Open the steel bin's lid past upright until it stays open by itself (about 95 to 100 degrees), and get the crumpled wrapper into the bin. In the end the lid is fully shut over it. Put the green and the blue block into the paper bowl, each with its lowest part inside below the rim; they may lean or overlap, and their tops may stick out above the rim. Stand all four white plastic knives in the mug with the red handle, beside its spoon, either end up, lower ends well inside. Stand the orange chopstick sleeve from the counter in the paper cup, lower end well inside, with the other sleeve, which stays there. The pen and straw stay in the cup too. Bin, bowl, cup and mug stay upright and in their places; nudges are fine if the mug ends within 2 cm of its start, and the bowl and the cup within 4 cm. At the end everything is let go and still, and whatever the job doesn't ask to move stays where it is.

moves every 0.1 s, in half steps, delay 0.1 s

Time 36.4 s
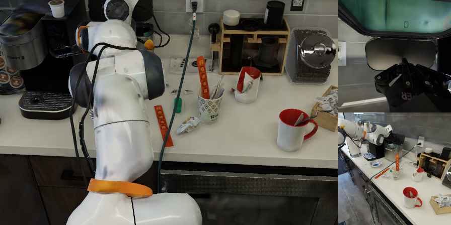C538 R456654611490535593401499490001e472627443

hold
hold
hold
hold
hold
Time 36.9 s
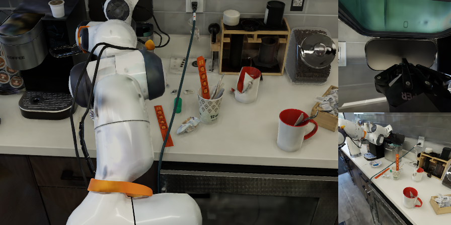C538 R455654611490535593401498490001e472627443

hold
R501496474
R501490450
R507490399496500502500
R516490349490502505500
R534508307476508517500
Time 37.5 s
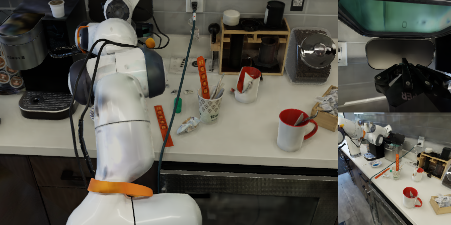C538 R455652607489534594401496490001e473620438

R549524274463512526500
R569556257448520540518
R584590248439524547518
R599616250431530547531
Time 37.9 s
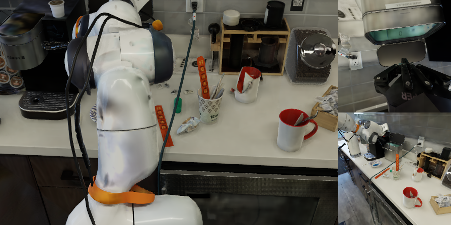C538 R463654585488547588403476500013e478602424

R606614260433534547522
R613606275434538545529
R614602287436542545520
R618600299436546545528
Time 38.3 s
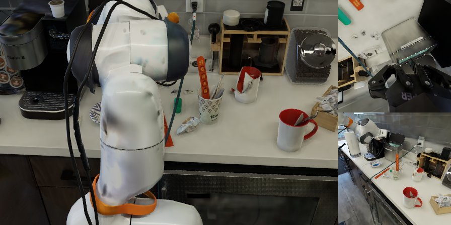C538 R478670558487570570413458526047e484590408

R621600308436548543519
R628600318438552539520
R630600323437554537514
R629600332443552530505
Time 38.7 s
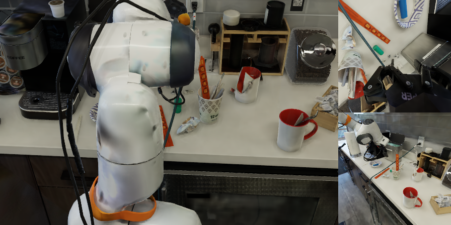C538 R496684536483586548432455557071e487586399

R628602340450548523500
R616598357463536514500
R601594373473526509500
R570580402482516504500
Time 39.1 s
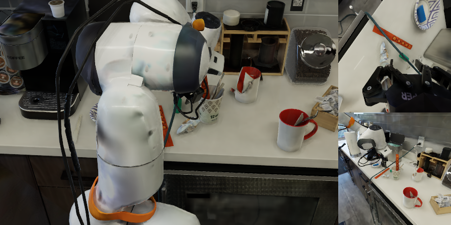C538 R513698518481592533448462577071e490585397

R545570429490510501500
R523548453496506500500
R515530468
R514516476
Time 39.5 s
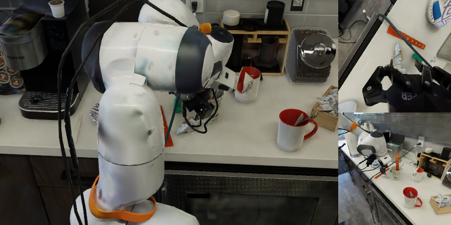C538 R517706512480593529451465579071e492586398

R514510478
R516510478
R512508479
R508504481
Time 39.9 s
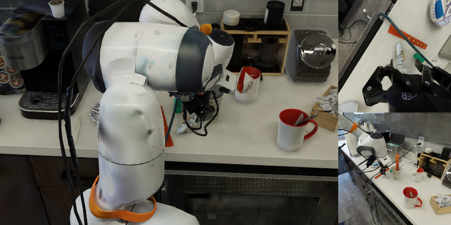C538 R519707511481594530452465580071e492586398

R501498488
R497492492
R496492496
R496494500
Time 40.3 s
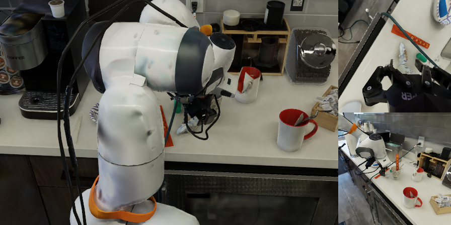C538 R519707509482594530452465580071e492585397

R496498500
hold
hold
hold
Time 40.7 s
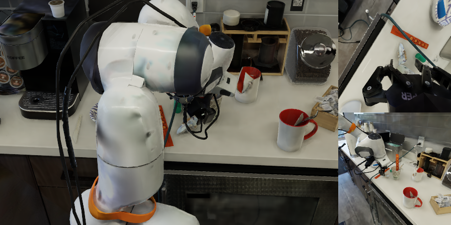C538 R519707509482593530452465580071e492585397

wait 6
R495524511498498500500
R492548519
R487574528498496500500
R488590535
R490584539
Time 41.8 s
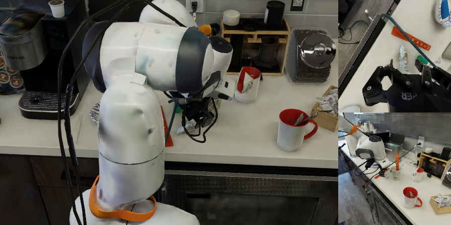C538 R517714509481594529451465580071e492587401

R492570541
R496542537
R499522530
R501506526502498502460
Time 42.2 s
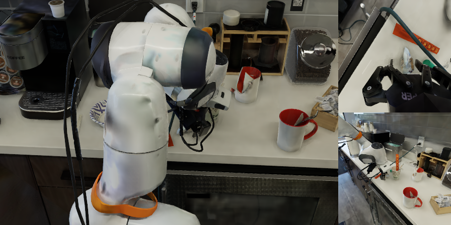C538 R516723511481594528451466580071e494590407

R500500522504498502460
R500498520502498502460
R500500518502498500460
R500502516502498500460
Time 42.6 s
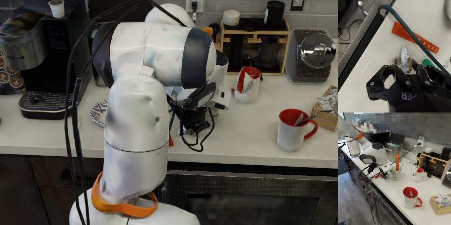C538 R516722513481594529451465580039e494591408

R501504510500500500462
R503504506500500500465
R504504502500500500465
R504502498500500500465
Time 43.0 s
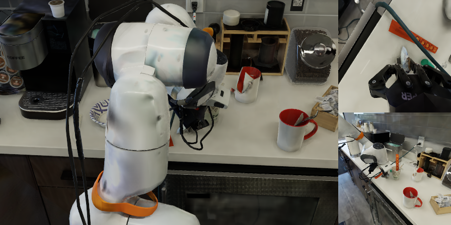C538 R516722515481594529451465580035e494591409

R502502496
R502502496
R500502496
R500502496
R500502496
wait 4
R501476494
R505452489
R512400483502496498490
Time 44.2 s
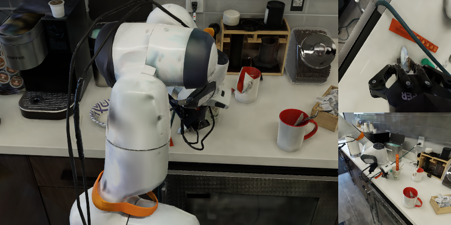C538 R516722515481594530450465579035e494590408

R517352474504494498490
R516306478509486493490
R512278483513480491490
R491278511519472486490
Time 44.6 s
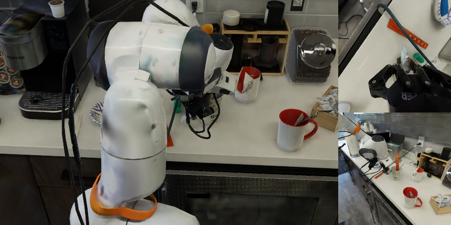C538 R519702515482592534444462574035e492586399

R472288535522466482490
R449318570524460477490
R428342598526458475490
R410370622525456473490
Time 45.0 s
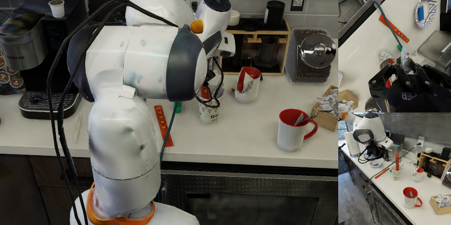C538 R514673524485589544429459557034e488583389

R404388637525456471490
R401406653527458469490
R401420665527460467490
R398436676528462465490
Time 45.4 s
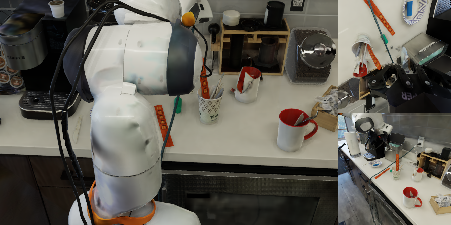C538 R498658543486584552413464535034e486584394

R394446680528462463490
R391458684528462463490
R389468687528464461490
R387484689528466463490
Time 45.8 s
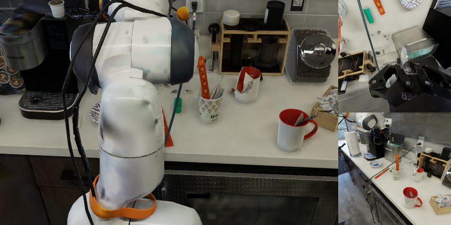C538 R482652565490578561403478512034e485591409

R385500691526470463490
R392534680523476469490
R399560671519482474490
R428586634516490482490
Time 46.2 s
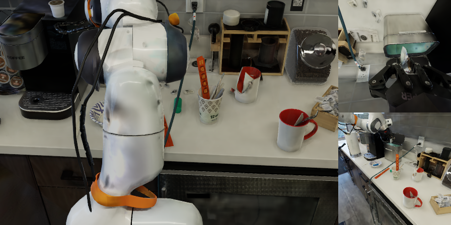C538 R465658587491574567400493495034e482604426

R452596602513496487490
R477586567511500491490
R488568543507504493490
R493540527508504495490
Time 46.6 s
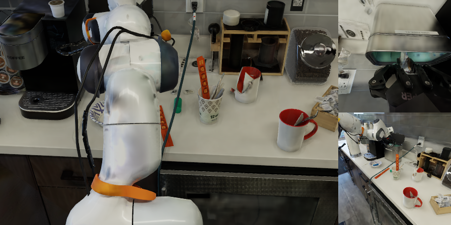C538 R460676598492572569400497492034e479617438

R492520519506504495490
R489498513506504495490
R491486511506504495490
R489480511506502495522
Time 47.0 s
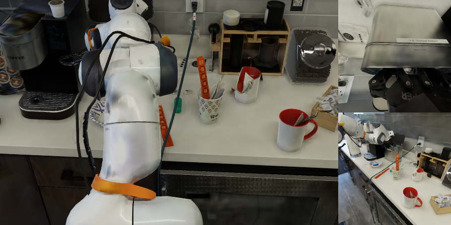C538 R460681599492572569400497492034e479620440

R491478511506502495523
R491480509504502496523
R491480509504502496515
R491484509504502498506
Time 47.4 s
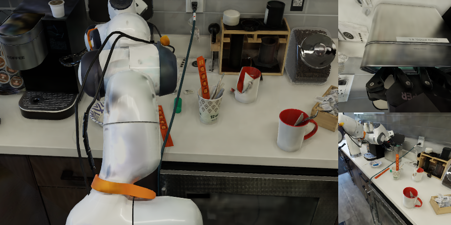C538 R460680599493571570400498492057e478620440

R492490505
R498498504
hold
R504504502
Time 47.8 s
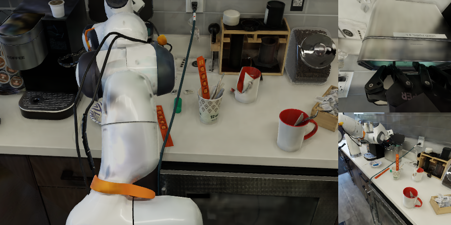C538 R458678600494570571400499493057e477621440

hold
hold
hold
hold
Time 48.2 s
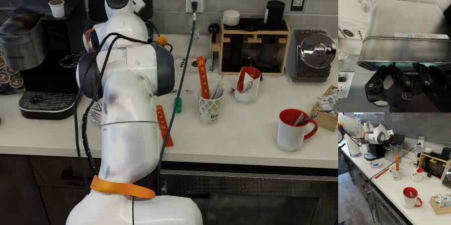C538 R459679600494570571400499493057e477621440

hold
R499478494
R501458488
R502430482501494492500
R503410472503486486500
R505406467506468463505
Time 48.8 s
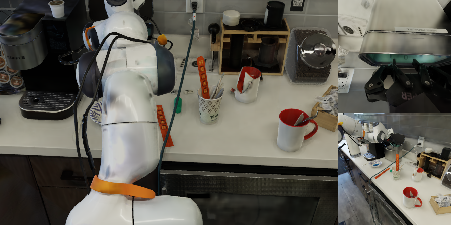C538 R459671601495568574400501492057e478619439

R506412463510450445505
R510426461515440430513
R514438458516434422509
R522444463520434418515
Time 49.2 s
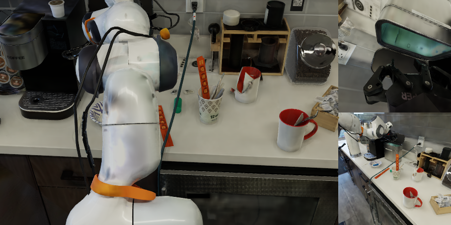C538 R461657600496562578410532470071e480614436

R527450467519434416508
R534468480519436414514
R539484492519438412508
R537502508521440409507
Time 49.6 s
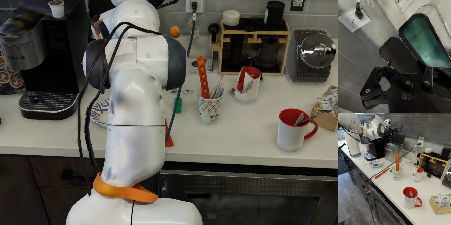C538 R467651600498555583444568453088e484612435

R531516523521440409500
R517522546520448421500
R509520567517458436500
R498506581514472460500
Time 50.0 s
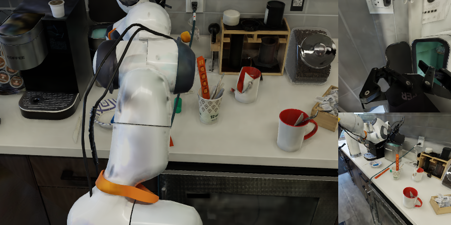C538 R472654604498550587489586451088e488617438

R493498585512482479500
R494494575507490489500
R497492565506494495500
R501490544
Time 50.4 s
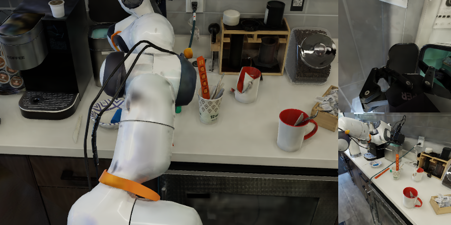C538 R471655614497547588501588453088e489629444

R499490528
R494492517
R489494509
R485494506
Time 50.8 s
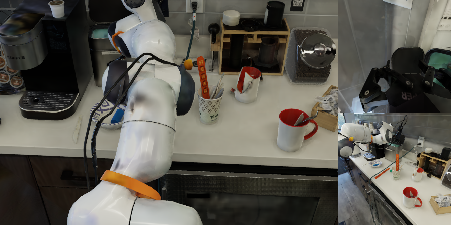C538 R473654617498545589501589455088e488636447

R484496504
R490498501
R496500500
hold
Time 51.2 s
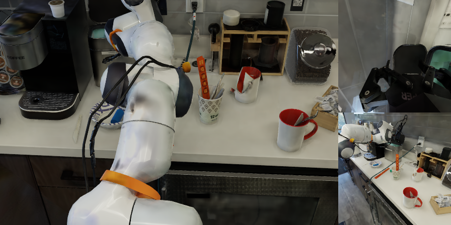C538 R471653618496545589502589455088e487637448

R502502498
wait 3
R502506498
R502512500
R502518498
R502524496
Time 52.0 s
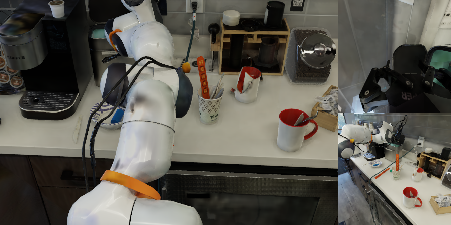C538 R471655618496546589502589454088e487638448

R502520496
R501512494
R502506484
R503502472
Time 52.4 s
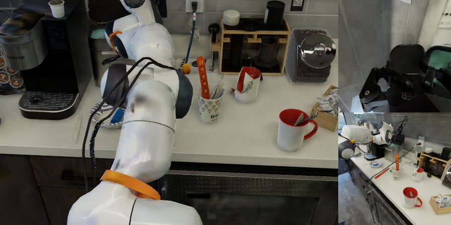C538 R471656618496546589502589454088e487638448

R504502459
R505502447
R506502439
R509502433
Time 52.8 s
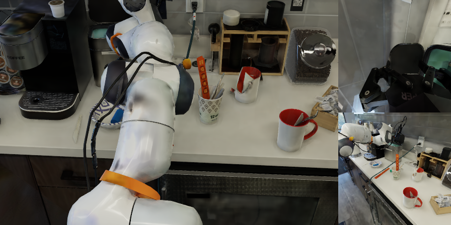C538 R470656615495544590502590456088e488633446

R511504430494502499500
R512504426494502501500
R512504422492502499500
R513504416488502499500
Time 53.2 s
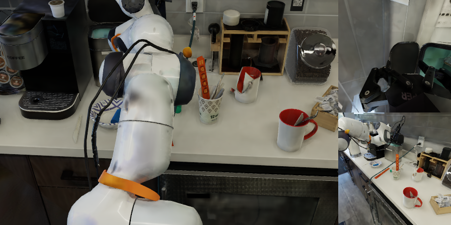C538 R470655610495545589502589455088e489624442

R513504414484502500500
R513502412482502500500
R510510425476502501484
R507518435472502499484
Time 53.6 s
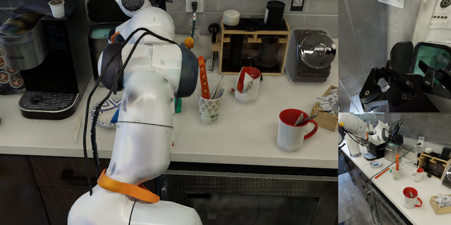C538 R471655603496550587502587450085e490617437

R505530433472502499487
R503542429476500499500
R505542429480500498500
R507538429484500498500
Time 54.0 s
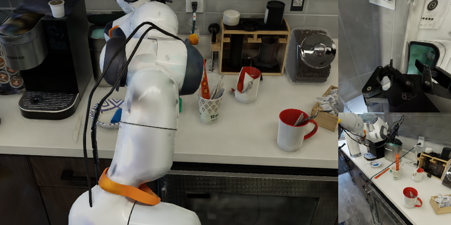C538 R470659598496559581501581441072e492612434

R510528423484500498500
R509516417486500497500
R511506410486500497500
R511498408486502497500
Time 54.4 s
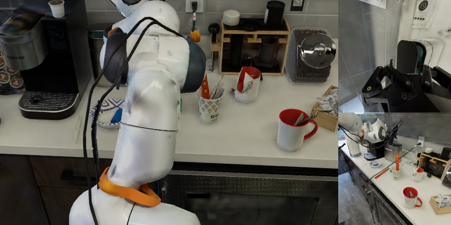C538 R470663591495563577502577437072e493608430

R512496422490502497500
R512498438492502497500
R511504453494502497500
R510508463494502499500
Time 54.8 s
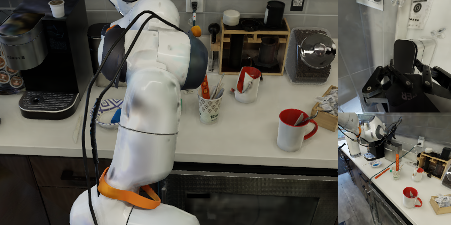C538 R470661586496565576502576435072e493604426

R511508467
R511504471
R509502473
R506502479
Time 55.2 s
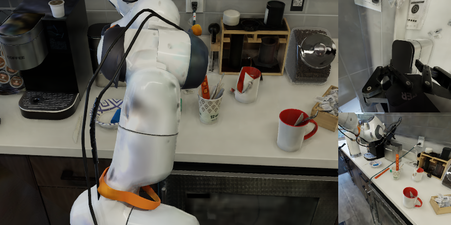C538 R471662584496566575502575434072e493602424

R501504486
R499506494
R498504500
R498502504
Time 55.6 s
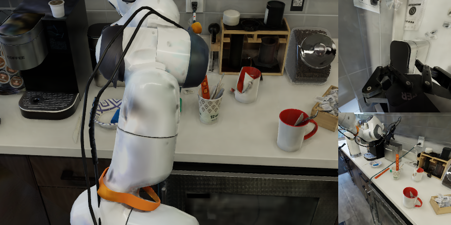C538 R472662581497567574502574433072e493600423

R501500506
R501498506
R501498506
R499498506
R499500506
R499498506
R499498506
R501496486
R502494464
R519524432489506489500
R534554404478512478500
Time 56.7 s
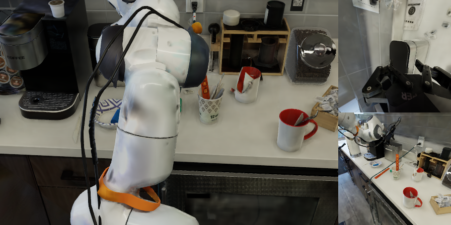C538 R472663579497568573502573432072e492599421

R554592386456524460500
R568612378440534446500
R574620384431538439507
R576620398429540437507
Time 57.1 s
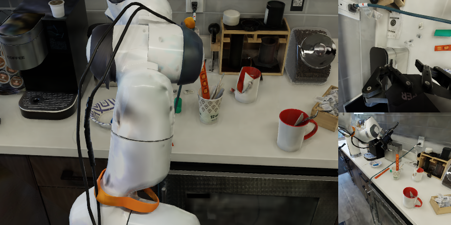C538 R479680562521585549506549413074e488597419

R580618419429538439506
R581620443431536441500
R575618472445530451500
R571616491458522460500
